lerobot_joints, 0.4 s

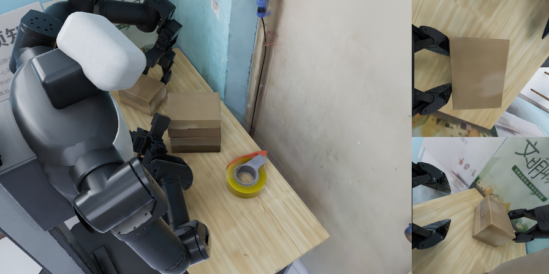R joints -19 -19 73 -101 -57 26 -3, 190 255 68, 6 90 -43, 73 -33 -59, 59. L joints -61 55 -79 -61 -19 -49 -84, 363 418 54, -34 13 -93, -47 84 29, 59. Camera -31 -591 1217, 30 48 -82, 84 -54 0
{"right_j1.pos": -19.2, "right_j2.pos": -18.9, "right_j3.pos": 73.0, "right_j4.pos": -101.1, "right_j5.pos": -57.1, "right_j6.pos": 25.5, "right_j7.pos": -2.5, "right_grip.pos": 64, "left_j1.pos": -60.6, "left_j2.pos": 54.8, "left_j3.pos": -79.2, "left_j4.pos": -60.9, "left_j5.pos": -19.1, "left_j6.pos": -49.3, "left_j7.pos": -83.9, "left_grip.pos": 64}

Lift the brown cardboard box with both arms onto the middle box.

{"right_j1.pos": -18.9, "right_j2.pos": -12.6, "right_j3.pos": 73.4, "right_j4.pos": -95.1, "right_j5.pos": -57.7, "right_j6.pos": 26.7, "right_j7.pos": -4.2, "right_grip.pos": 65, "left_j1.pos": -53.8, "left_j2.pos": 63.7, "left_j3.pos": -78.1, "left_j4.pos": -69.7, "left_j5.pos": -3.0, "left_j6.pos": -29.1, "left_j7.pos": -88.3, "left_grip.pos": 65}
